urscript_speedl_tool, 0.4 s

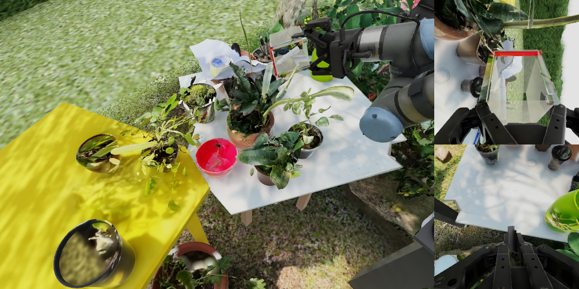R 517 475 697, -46 86 -21, -42 0 91, 15. L 182 405 627, -73 36 58, -25 -93 27, 78. Camera 659, -9 79 61, 99 11 0

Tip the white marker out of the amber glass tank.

speedl(in_tool([0.000, 0.000, 0.000, 0.00, 0.00, 0.00]), a=5) # right
rq_move(255) # right
speedl(in_tool([-0.103, -0.189, -0.036, -0.07, -0.19, -0.58]), a=5) # left
rq_move(82) # left
